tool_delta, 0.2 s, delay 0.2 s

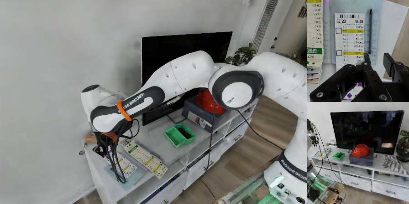R -173 598 469, 14 99 -8, -58 1 -82, 28. Camera 731, 3 53 85, 100 -5 0

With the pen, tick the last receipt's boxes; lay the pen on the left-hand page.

R501502501498501501499
